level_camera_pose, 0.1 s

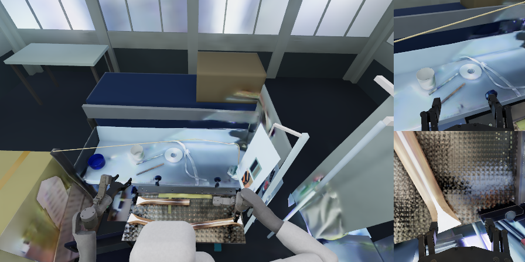R 231 1075 406, 0 99 16, 16 -16 97, 72. L -382 933 530, 26 27 93, 96 -1 -27, 72. Camera 1140, 1 72 69, 100 -2 0
R558769352500599516516484597072 L405733382526527593596499473072

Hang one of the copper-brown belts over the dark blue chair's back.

R561771350506599509503490599072
